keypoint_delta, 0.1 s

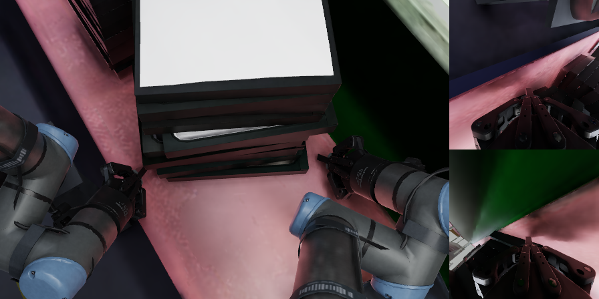R 200 803 254, -42 75 51, -17 48 -86, 0. L -174 799 224, 22 67 71, -44 -58 68, 0. Camera 831, 0 95 32, 100 0 0

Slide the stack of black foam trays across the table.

R500502502500500501500500501 L501504499498495505502501499
